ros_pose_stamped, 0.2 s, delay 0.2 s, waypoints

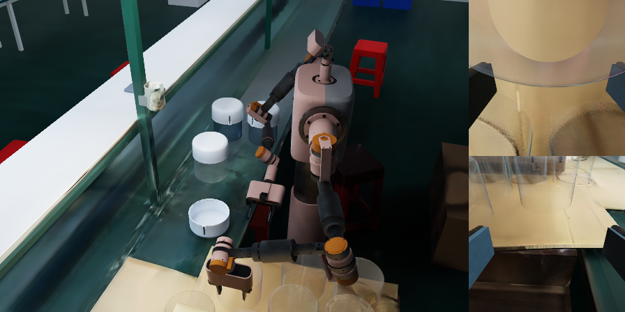R 206 241 123, 13 95 -29, 99 -13 0, 78. L 259 617 119, -4 -20 -98, -99 14 1, 78. Camera 108 1615 1360, 12 -82 -56, -99 -14 0
right_pose: {position: {x: 0.2065, y: 0.2411, z: 0.1229}, orientation: {x: -0.603, y: -0.530, z: -0.449, w: 0.392}}
right_gripper: {position: 0.0780}
left_pose: {position: {x: 0.2586, y: 0.6167, z: 0.1186}, orientation: {x: 0.651, y: -0.752, z: 0.064, w: 0.081}}
left_gripper: {position: 0.0778}

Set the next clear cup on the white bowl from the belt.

right_pose: {position: {x: 0.2074, y: 0.2396, z: 0.1211}, orientation: {x: -0.599, y: -0.533, z: -0.453, w: 0.389}}
left_pose: {position: {x: 0.2556, y: 0.5930, z: 0.1198}, orientation: {x: 0.650, y: -0.750, z: 0.080, w: 0.095}}
left_gripper: {position: 0.0779}
